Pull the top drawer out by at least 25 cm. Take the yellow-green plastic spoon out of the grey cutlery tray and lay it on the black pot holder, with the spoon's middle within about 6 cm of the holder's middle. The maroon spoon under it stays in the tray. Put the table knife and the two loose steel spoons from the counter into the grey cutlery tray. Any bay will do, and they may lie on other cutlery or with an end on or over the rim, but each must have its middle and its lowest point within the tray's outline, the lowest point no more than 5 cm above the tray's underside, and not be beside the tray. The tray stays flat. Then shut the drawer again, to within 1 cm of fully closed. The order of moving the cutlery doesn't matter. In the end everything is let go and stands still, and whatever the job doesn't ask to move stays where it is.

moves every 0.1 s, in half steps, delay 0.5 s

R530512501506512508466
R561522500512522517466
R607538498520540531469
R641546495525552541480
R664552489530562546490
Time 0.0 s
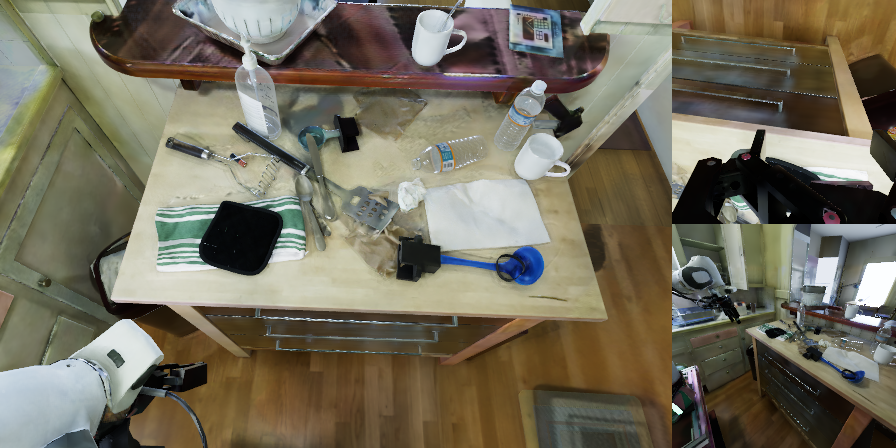C563 R441664270512596527401513497088e462572140

R671554487533564549500
R671554485535564548500
R677554487536566546500e355494566
R689554494537570545500e422466603
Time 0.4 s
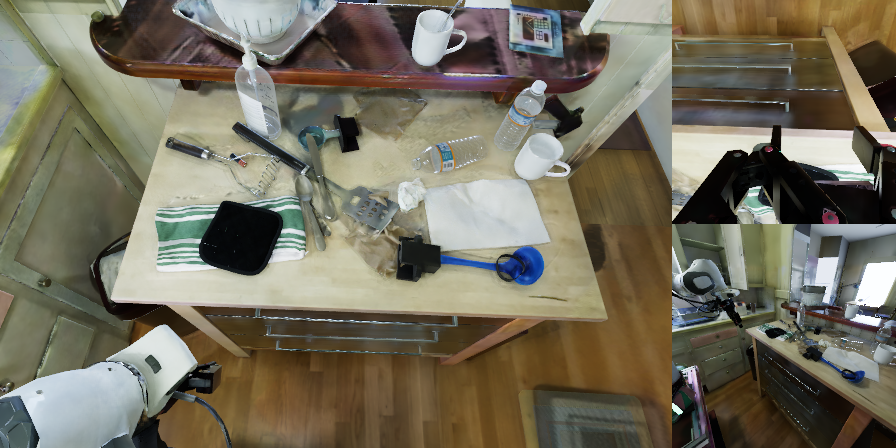C563 R452669271505595531401501513054e462573139

R711562498542578549500e499446636
R732576496540584553500e566432664
R745590495539588557500e609428689
R756596498535590559500e635436709
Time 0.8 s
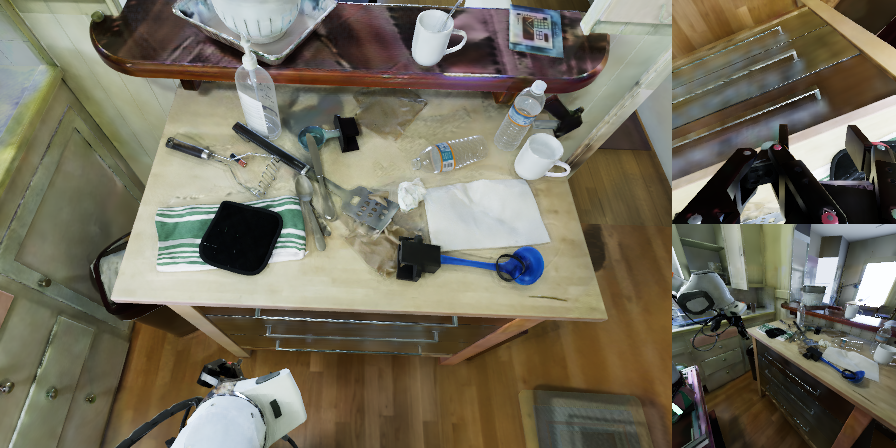C563 R473677270492590543412474539053e458574138

R760596505533590557500e645452718
R751596517529584553500
R728594529526574548500
R689594541519554535500
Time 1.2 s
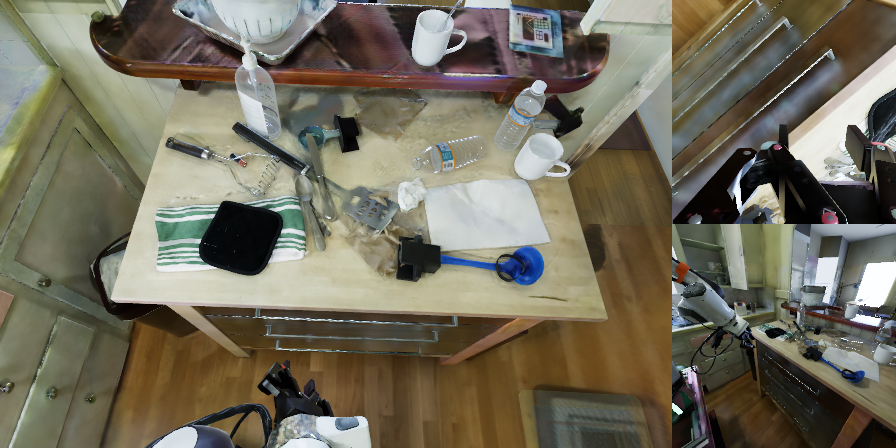C563 R492682269487578561435447554053e455570149

R659594548513538527500
R635594556507522515500
R624594562502512507500
R613594568500506503500
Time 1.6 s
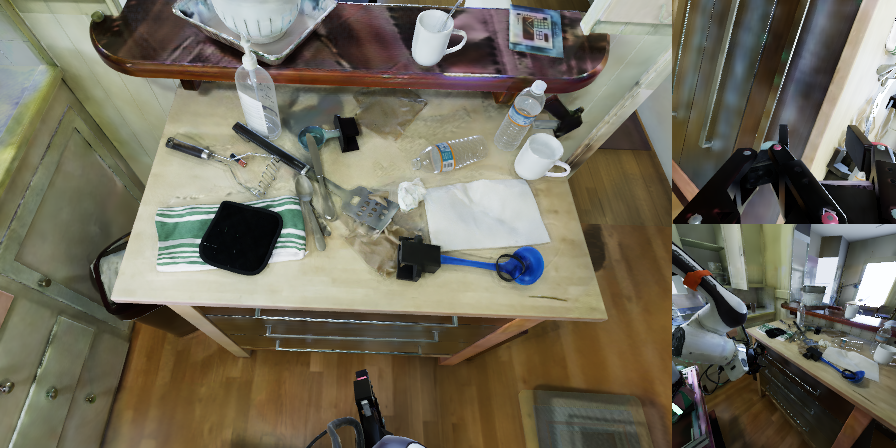C563 R525693268496562578483423561053e471565172

R607594573
R600596575
R599596576
R586586569
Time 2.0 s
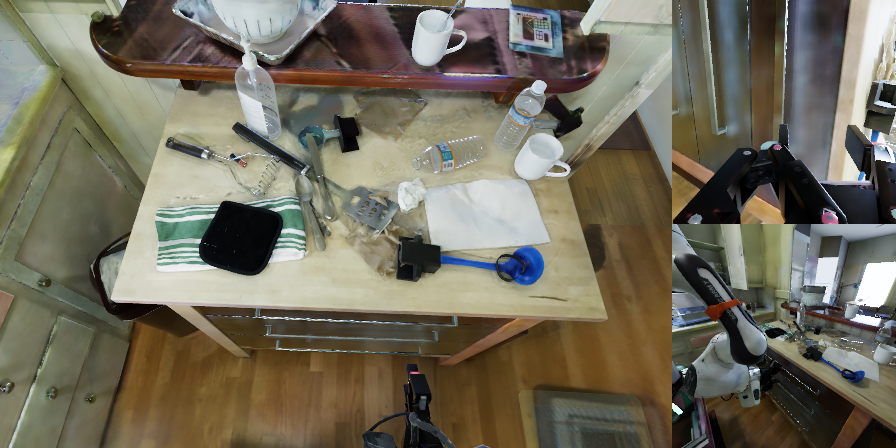C563 R544705274502558582501418558053e486569195

R576576562
R554550544
R537528531
R524510518
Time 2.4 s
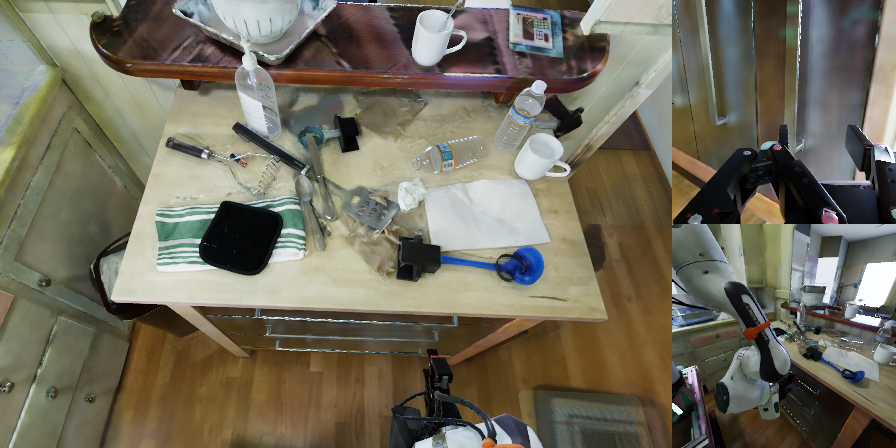C563 R556717284502558581501419558053e497579211

R519498512504504501500
R516492510504504501500
R514492508504504501500
R510494507
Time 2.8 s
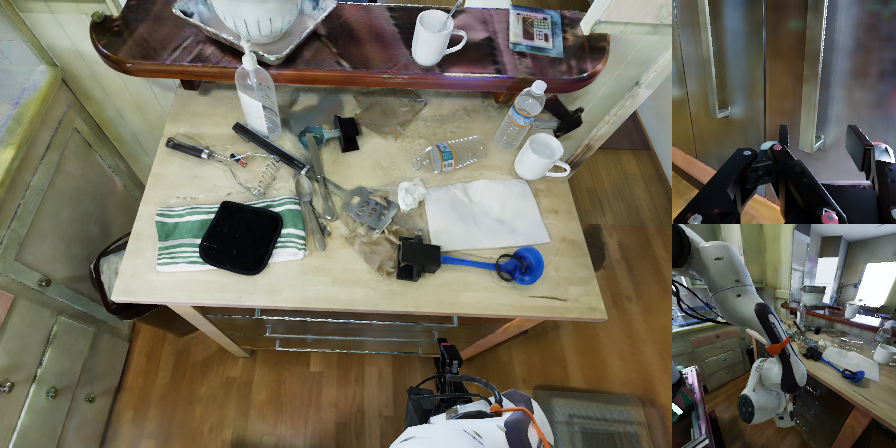C563 R563727290502559581500419559053e503587221

R507498504
hold
hold
hold
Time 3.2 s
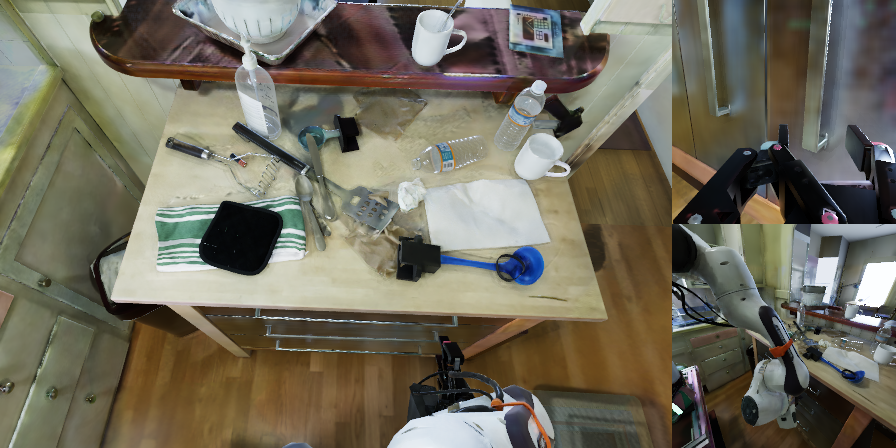C563 R565727291502559581501419559053e504589222

hold
hold
hold
hold
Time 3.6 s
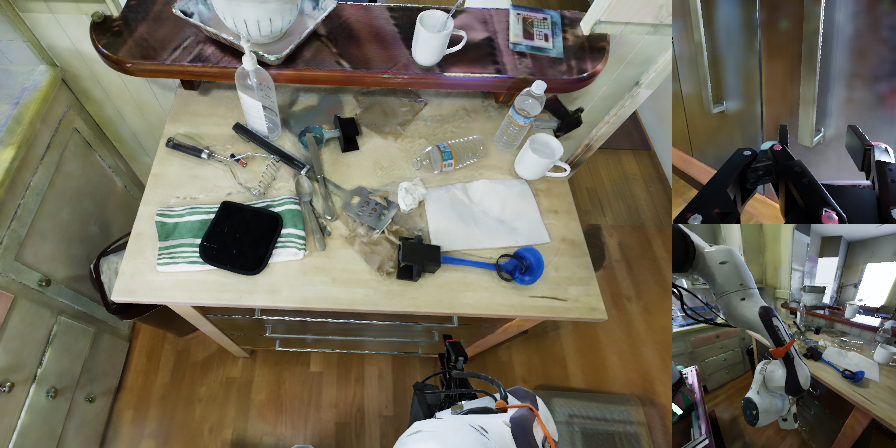C563 R566726291503558582502418558053e504589221

hold
R502512518
R502524535
R502536552
R504548562
R505548558
R506546551
R508542541
R509536537
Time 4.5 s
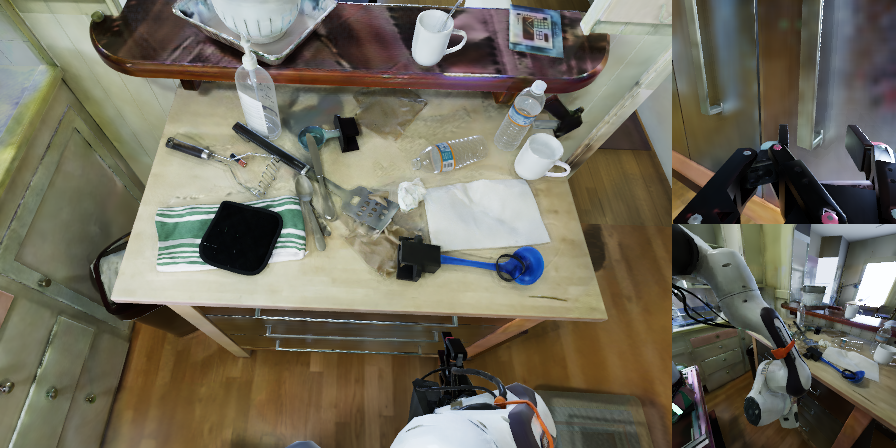C563 R566728295503557582502418557053e505591223

R507526524
R506518514
R504510504
R503506500
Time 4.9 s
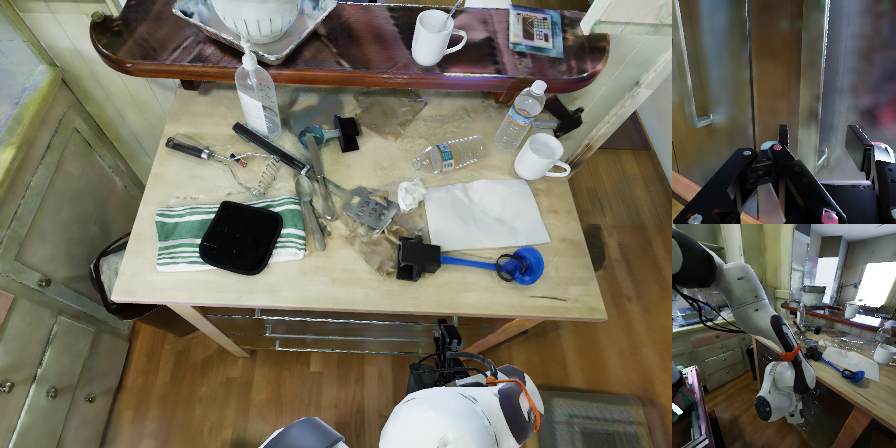C563 R566733303502556583502417556053e507597228

R503504500496502499460
R500502500496502499460
R500502500499500499460
R499500499499500499460
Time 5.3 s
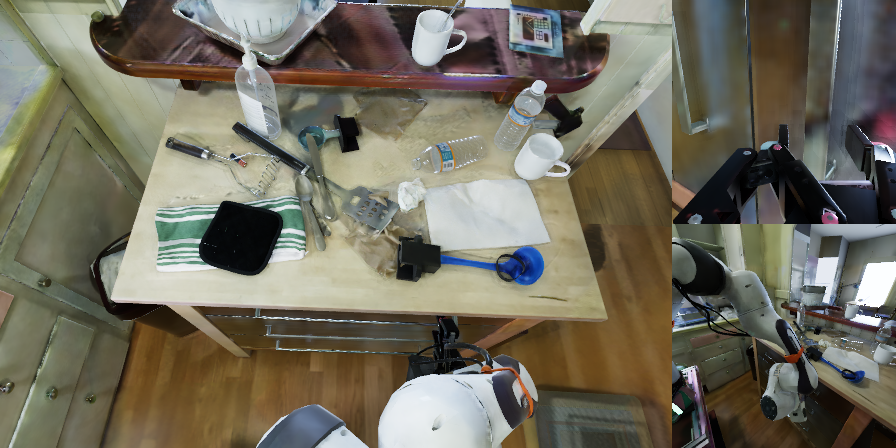C563 R567736306502556583502417556053e507600230

R500500497500500500470
R503500497500500500479
R503500497500500500479
R503500497500500500479
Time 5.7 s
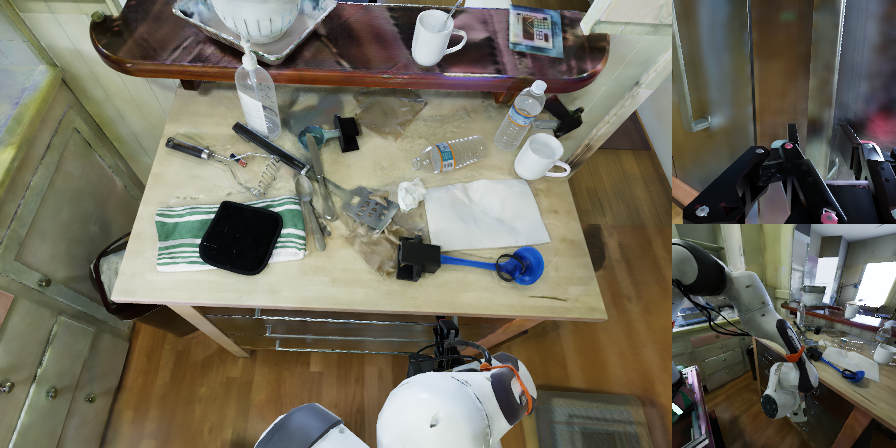C563 R567737306503557582502418557029e507600231

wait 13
R501500470
R501500442
R499500404
R497500369
R496500335
R494500313
R496500301494502497490
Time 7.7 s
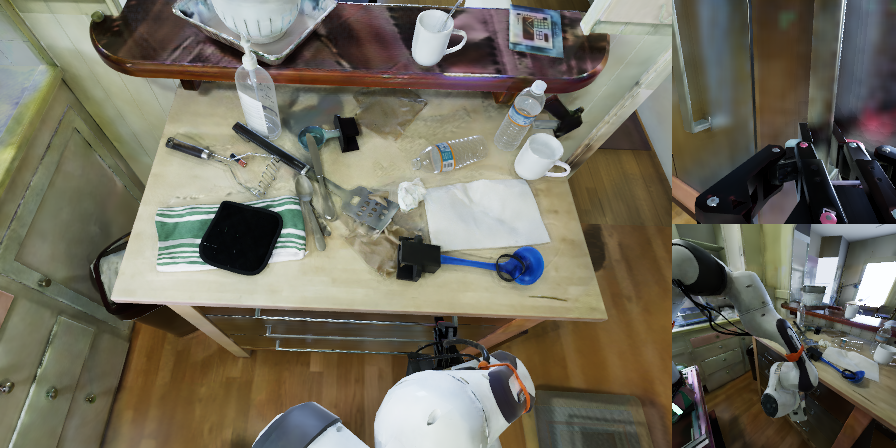C563 R567737306503557582502418557020e507600230

R494500299494504497490
R496500303494504497490
R494500311494504497490
R496500318494504497490
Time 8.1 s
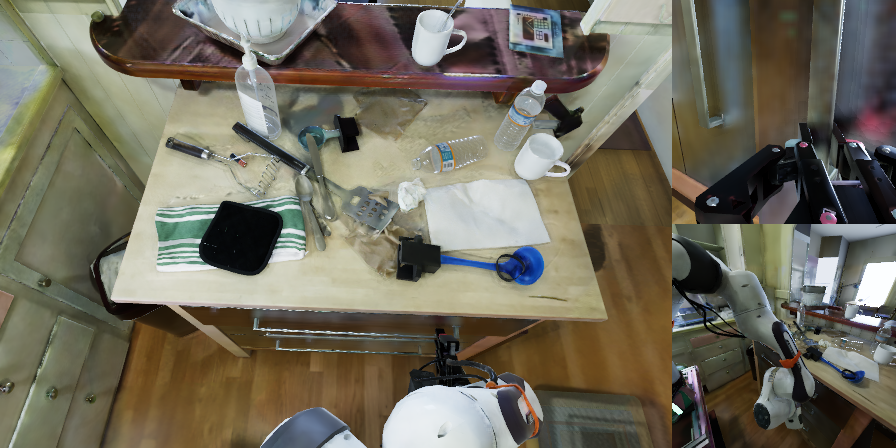C563 R566737295501555583502417555021e509598227

R496500323494504497490
R496500329496504496490
R496500332496504496490
R496500335496504496490
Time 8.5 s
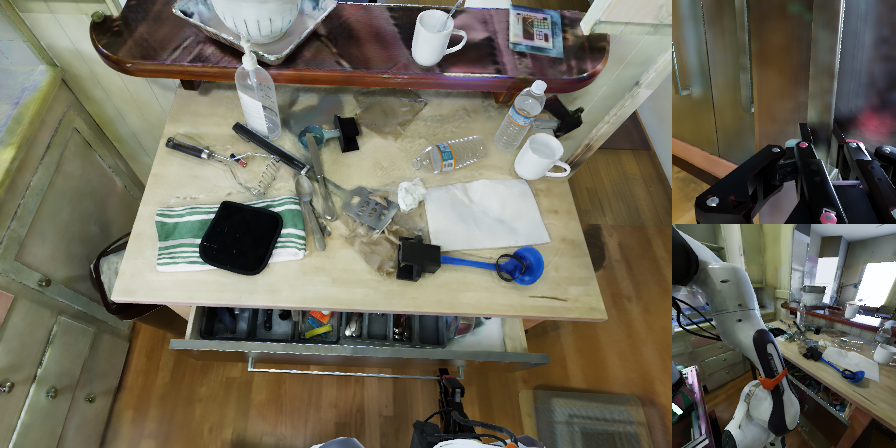C563 R565737271501555583502417555021e512594220

R498500336496504496490
R498500347496504496490
R498500359496502496490
R498500384
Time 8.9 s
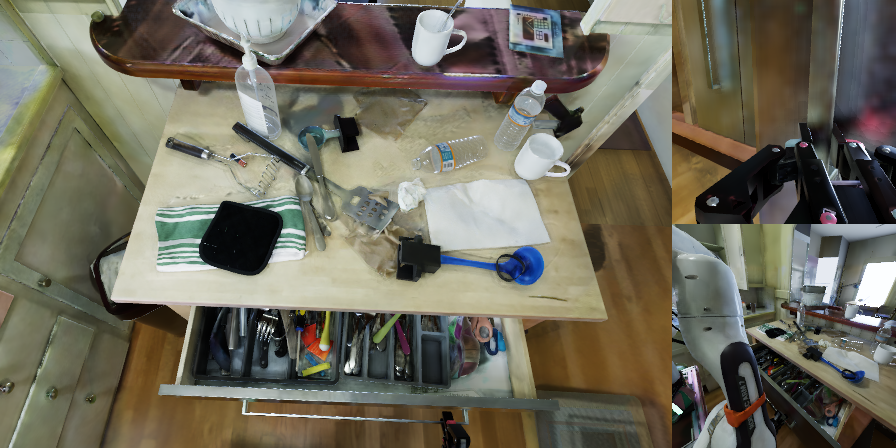C563 R565736250501556583503417556021e516592213

R499500404
R500500439
R501500467
R503500486
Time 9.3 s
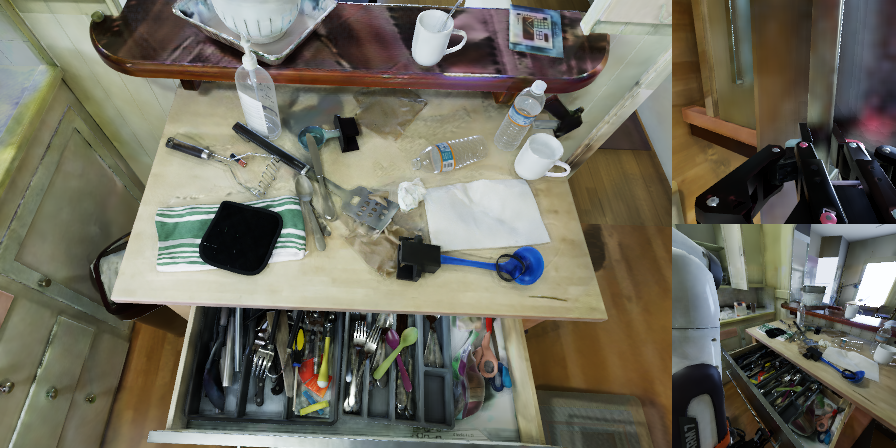C563 R564736229501557582503418557020e520592206

R501500496
R501500496
R501500496
R501500496
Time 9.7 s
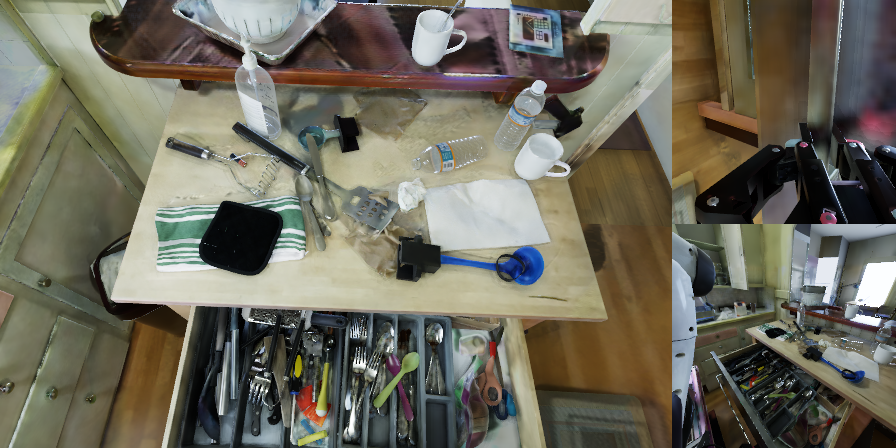C563 R564736218502558581504419558020e522592202

R501500496
R501496496501498496533
R501490496501498496533
R501462493499498496533
R497436497497498497524
R493396510484496499514
R488362521470498502500
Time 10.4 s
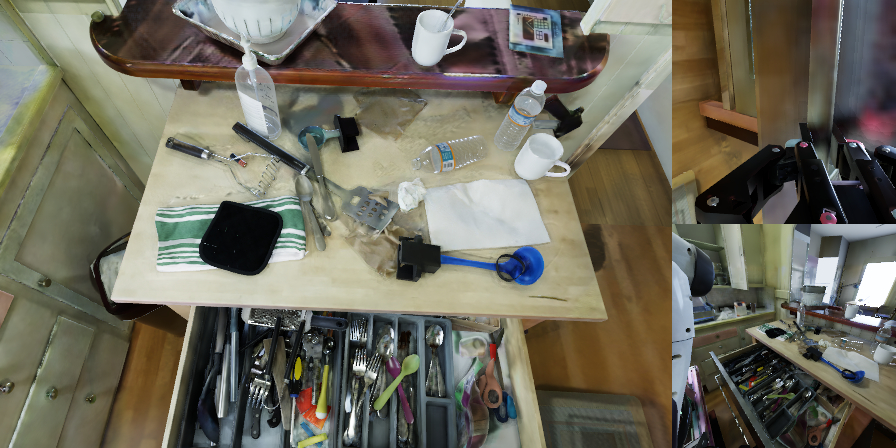C563 R564736218502558581504419558020e523592202

R482330536459498502500
R472308549458498501500
R453310566456494496487
R442316580459490491487
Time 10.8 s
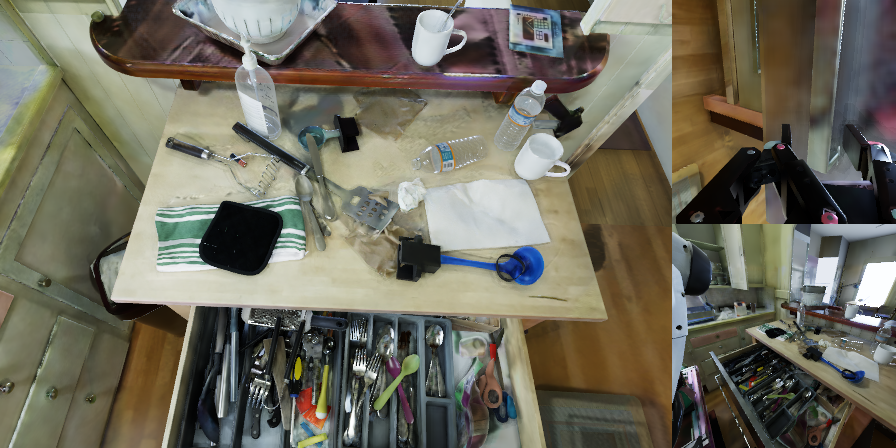C563 R566733213504561579503421561054e517587199

R425350600464470482491
R410386607467452476500e358480376
R393430613467438474500
R386468609464430476500
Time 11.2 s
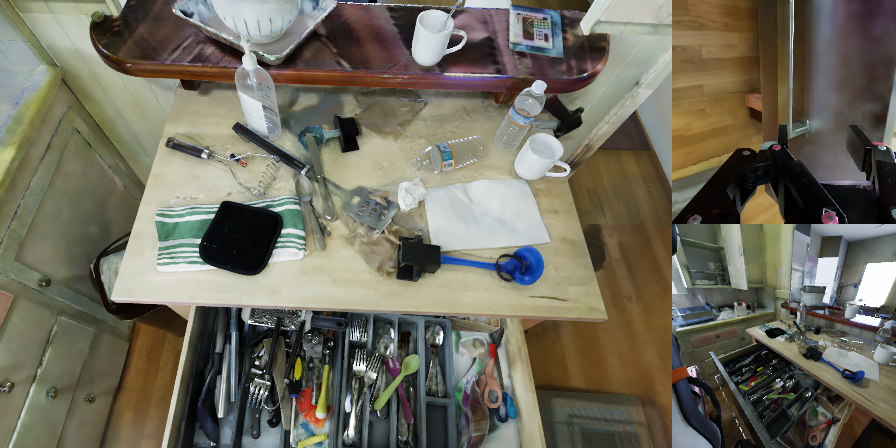C563 R567715212498583556504444583051e496572188

R384492605461426477500
R387502605460426478500
R395512599459424479500
R401520596460424481500
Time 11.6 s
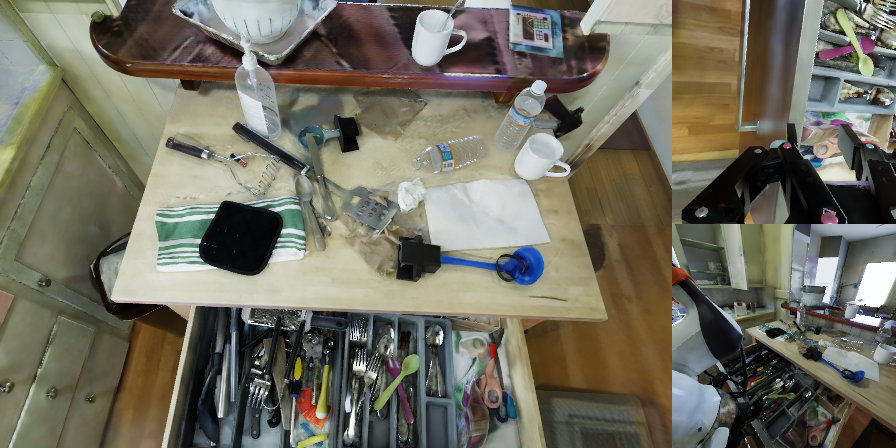C563 R558697227496592538483461591041e476564171

R415548582466438486500
R430570572472454492500
R453600554482472496500
R471624544489482497500
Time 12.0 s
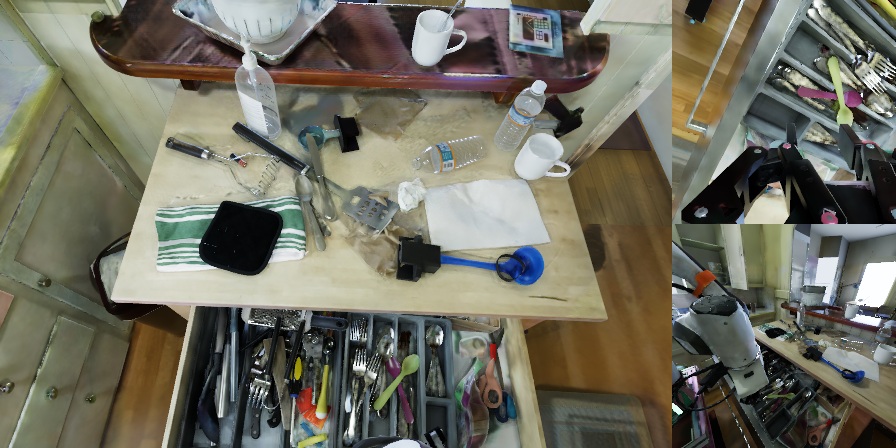C563 R543696243496598518447483583041e471564172

R481638534493490499500
R483644529494492500500
R483626529496494501500
R482608530496494501500
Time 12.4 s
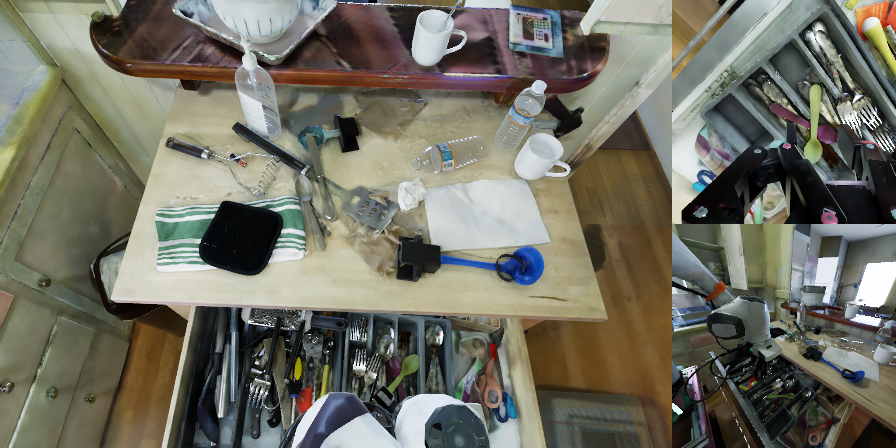C563 R531703254500600503427498569041e474565182

R482568530
R483536529
R483512526
R483498523
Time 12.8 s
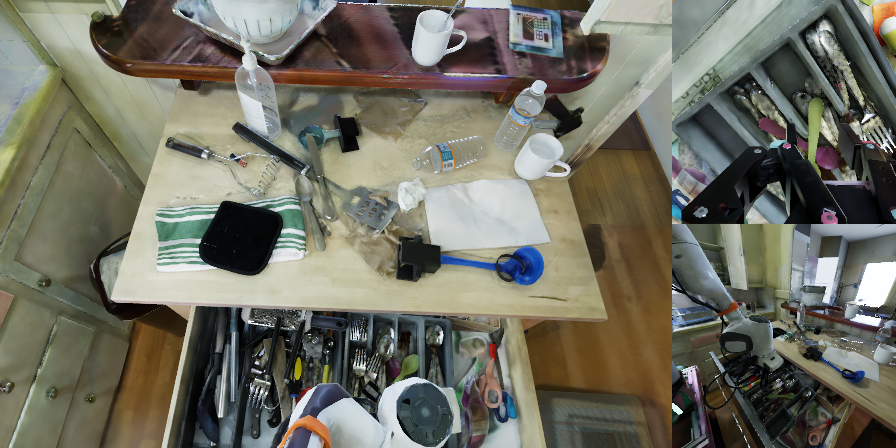C563 R530723255501600501426500567041e483568197

R482496519
R480496514
R485498507
R493498502
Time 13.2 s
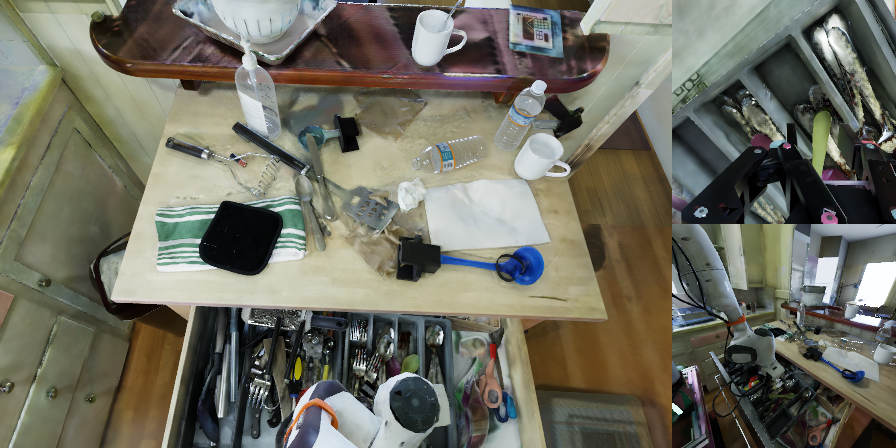C563 R530732257501600499425501566041e489573206

R497498497
R501498496
R501498496
R501498496
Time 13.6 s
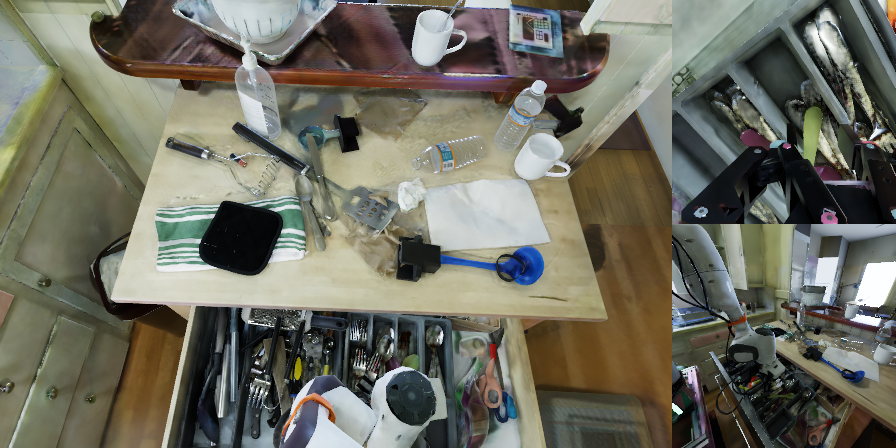C563 R528732259500600500424501565041e489573207

R501498496
R501498496
R501498496
R501498496
R501498496
R501498496
R501498496
R499498496
R499498496
R499498496
R500498497
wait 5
R509516511500502500486
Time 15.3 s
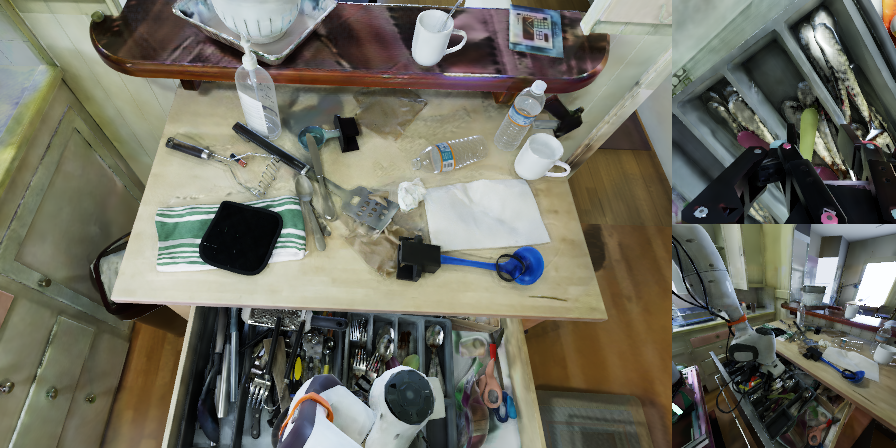C563 R528731259500600500424500566041e488573207

R517534522501504499486
R520548525501504499489
R522560529
R519568527
R516570524
R513566521
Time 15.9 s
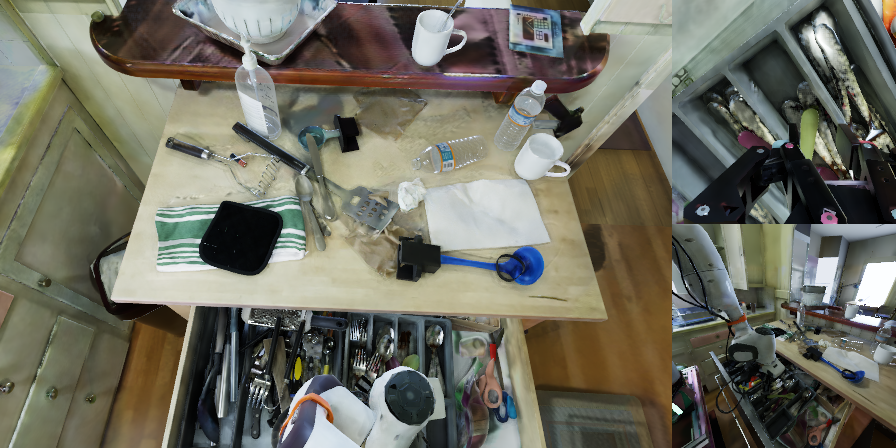C563 R528731259500600500424500566028e489574208

R510560521
R507548521
R507536521
R505526521
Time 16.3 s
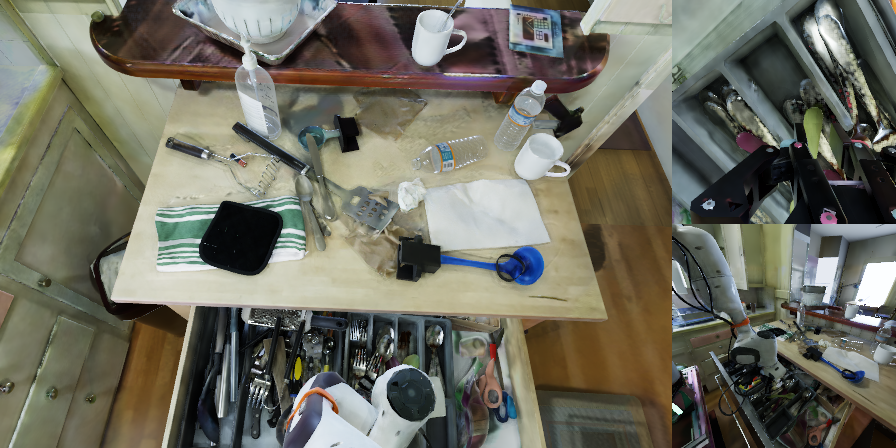C563 R529737260500600499425501566027e491576212

R505522521
R505520521
R503520520
R503518517
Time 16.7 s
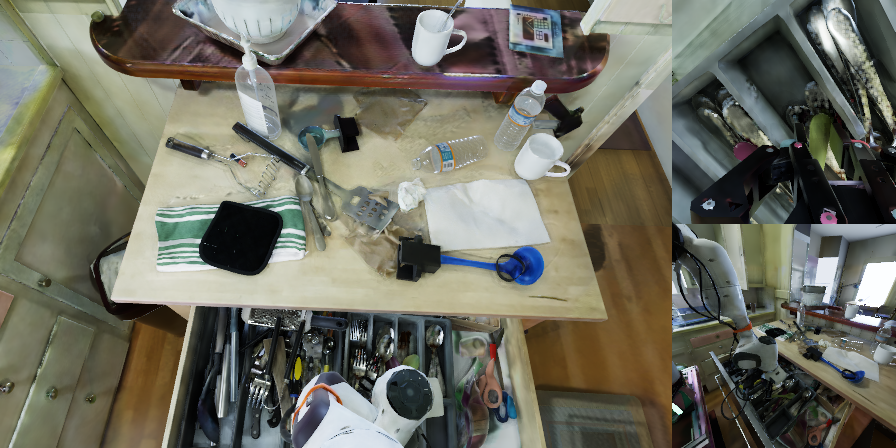C563 R530742260500600499425501567027e494579215

R503516511
R503510506
R501504501
hold
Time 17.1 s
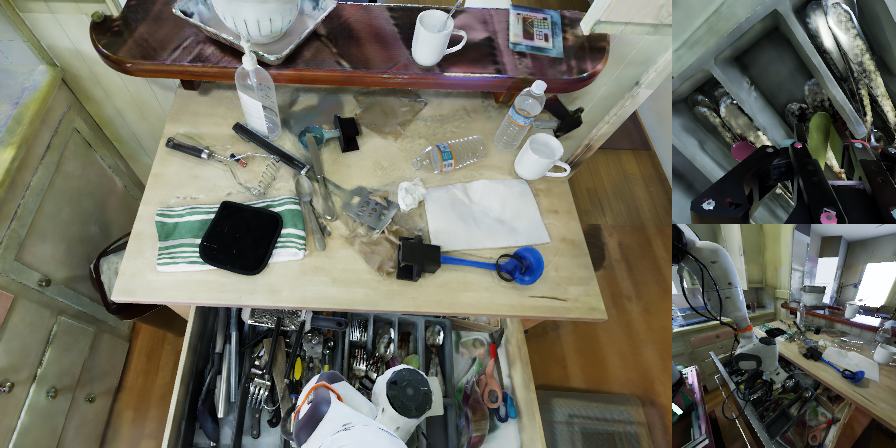C563 R530742261501600500425501567027e495580217

hold
R500500500499500501472
R500500500499500501472
R500500497499500501476
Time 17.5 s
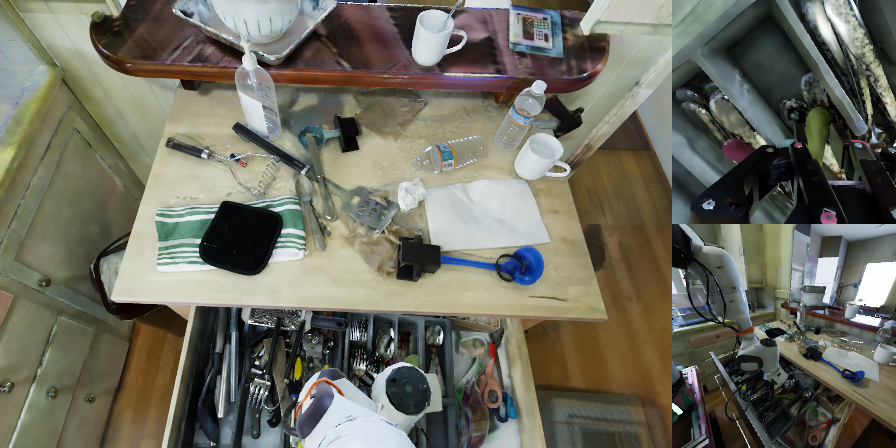C563 R531744263501600500425500567027e496582218

R497498497499500501486
R497498497499500501487
R497498497499500501487
R497498497499500501487
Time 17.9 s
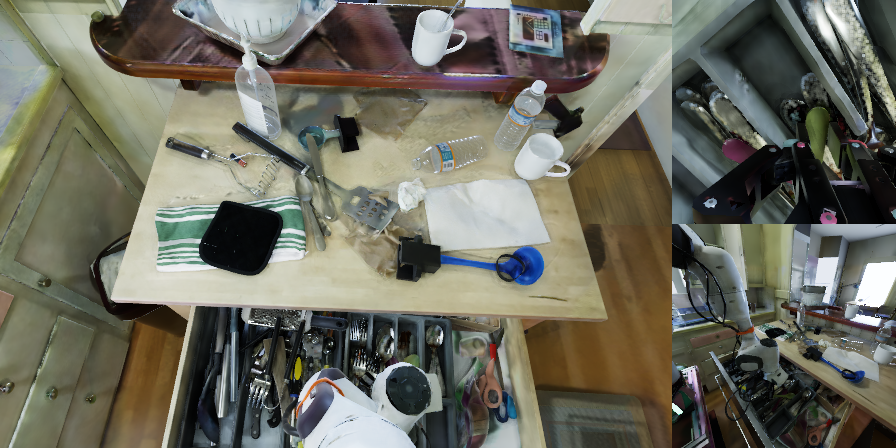C563 R531744263501600500425500567014e496582218

R497498497
R497498497
R497498497
R497498497
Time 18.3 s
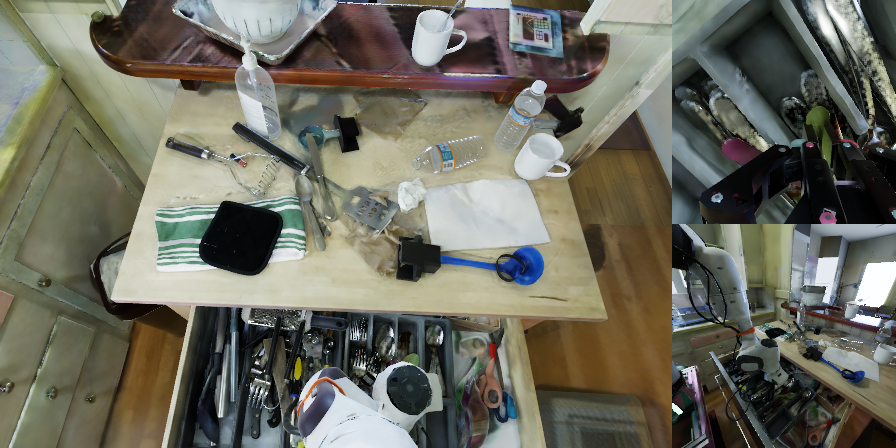C563 R531744263501600500425500567013e496582218

R496472496
R496446496
R496428496
R500414497
R501428496
R498448490
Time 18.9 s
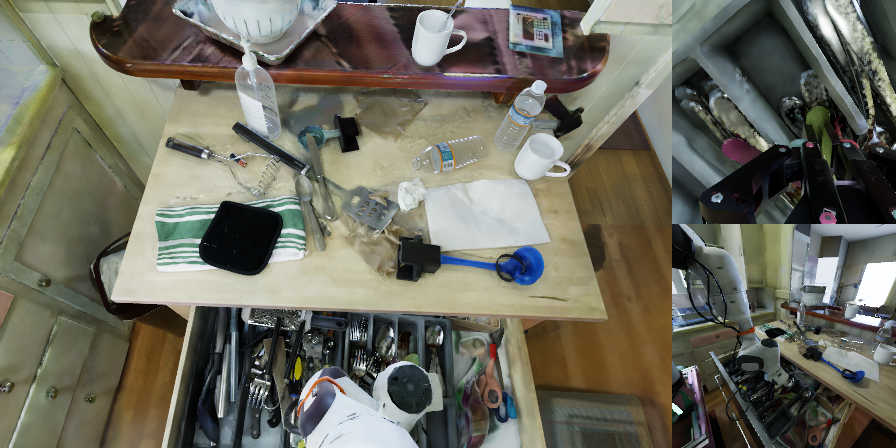C563 R531744263500600500425500567013e496582218

R497468489
R497482489
R498486490
R500486492
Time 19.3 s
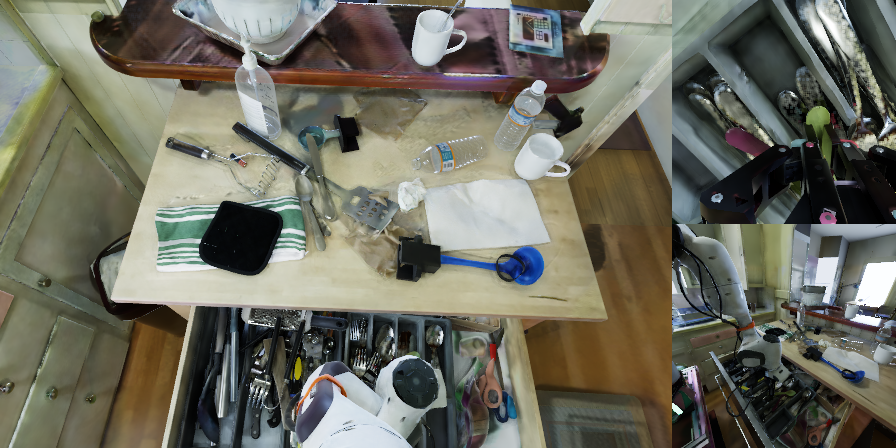C563 R531737264498600499425500567013e493578214

R500486494
R500488497
R500492500
hold
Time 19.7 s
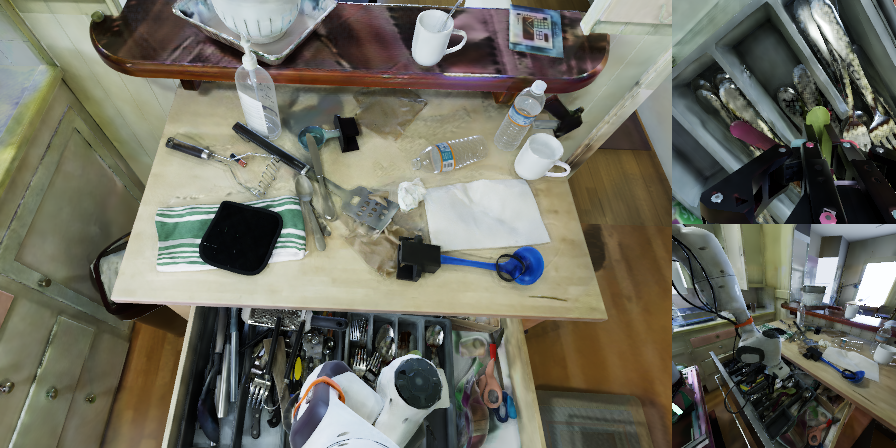C563 R530735263498600499426499567013e491576211

hold
R504504501
R503504503
R503504503
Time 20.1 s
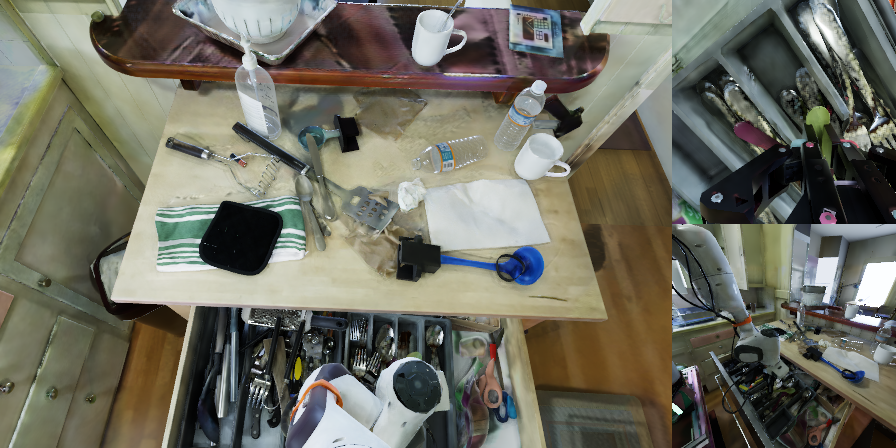C563 R530733262499600499425500567013e490575210

R501504501
R501504501
R501504501
R501504501
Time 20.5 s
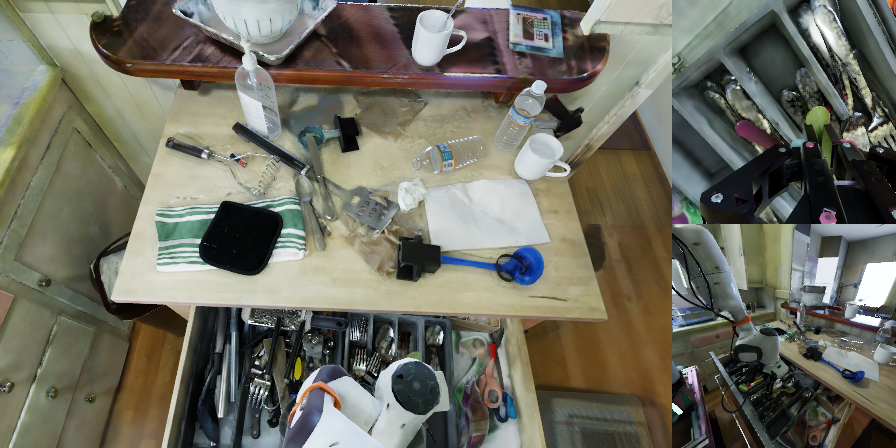C563 R530732262500600500425500566013e490575210

R501504501
R501504501
R501504501
R501504501
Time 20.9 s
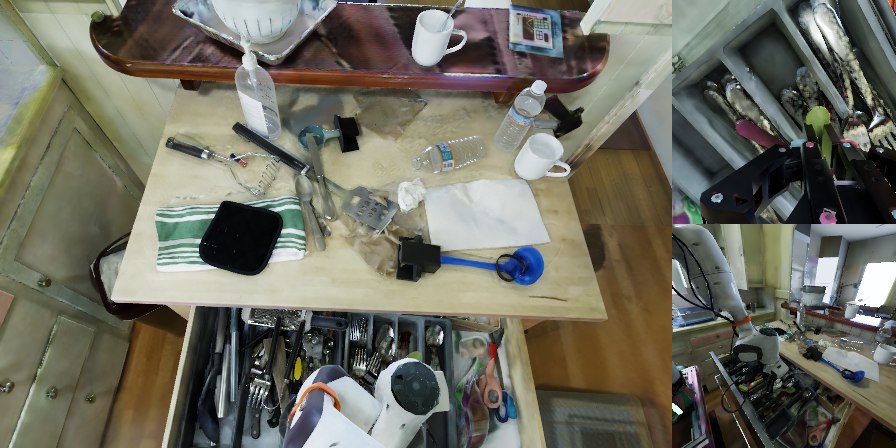C563 R530732262500600500425500567013e490575210

R501504501
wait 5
R499468501
R496438501
R473392499
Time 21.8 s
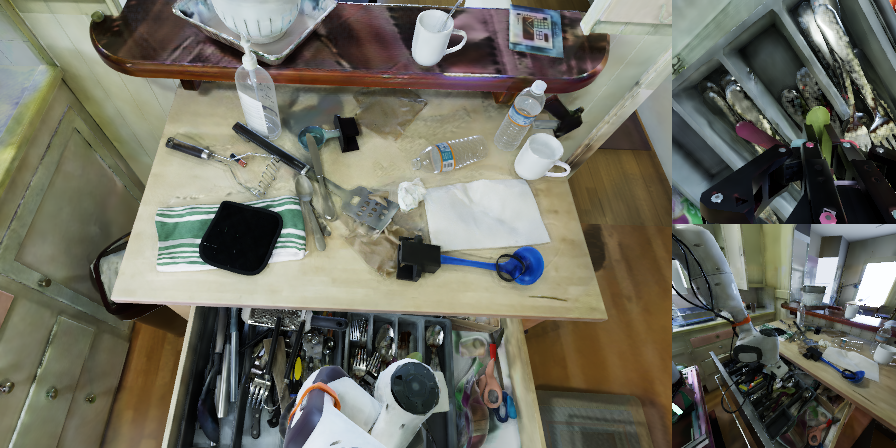C563 R530733262500600500425500567013e490575209

R449354495
R418330490
R392322482
R372326476
R365332475
R359354496503492500490
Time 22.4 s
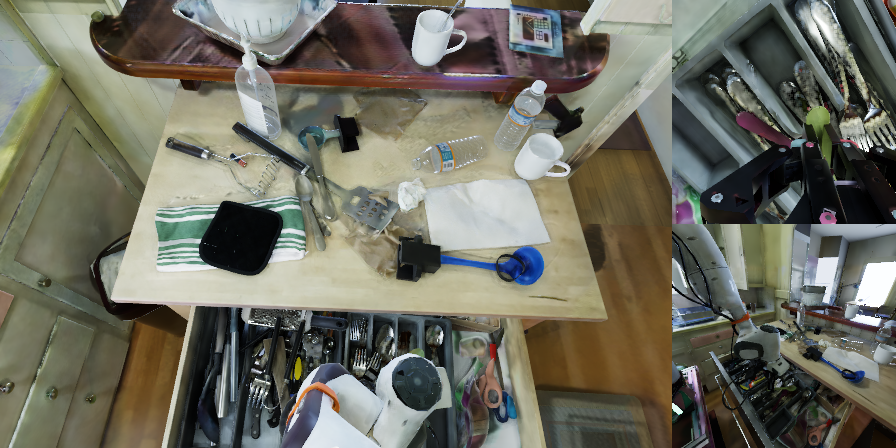C563 R530725264501600500425501567013e485571203

R356374519503486500490
R355414555501472501490
R357446581499462504490
R363472607497458506490
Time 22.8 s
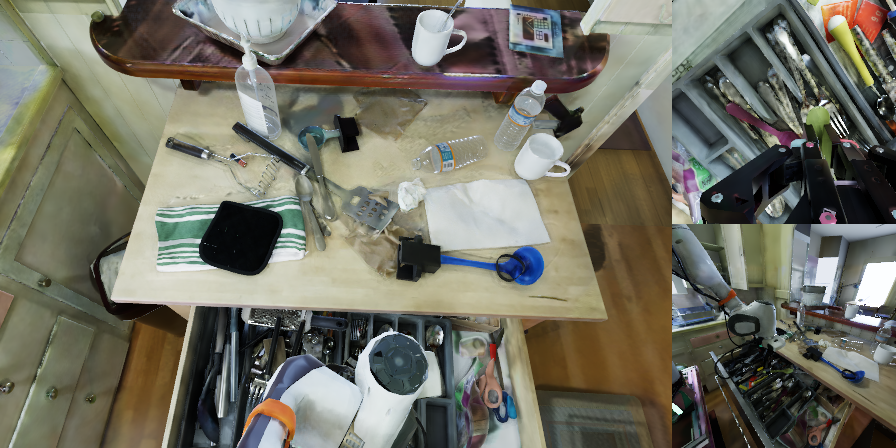C563 R516701266500600499425501567013e472565185

R369488624496456507490
R372500635493454507490
R375506641492450509490
R378508643490450507490
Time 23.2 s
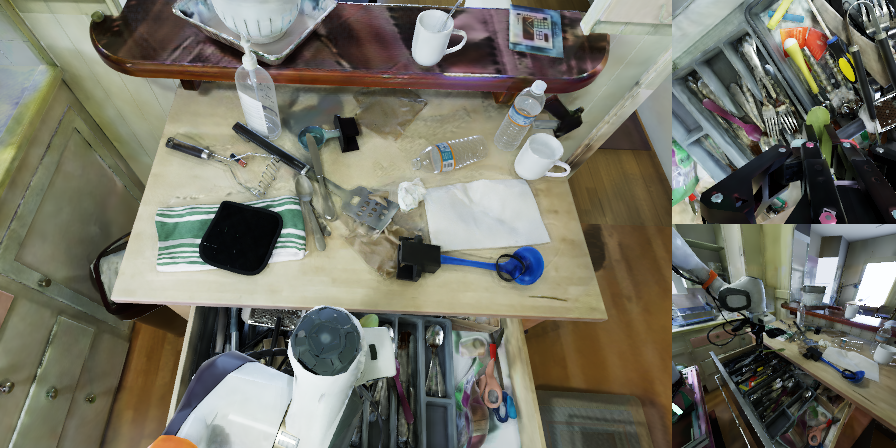C563 R497685274503600502418502557013e464564173

R379508645492448506490
R388508639490450504490
R393508630492452503490
R413524607492464503490
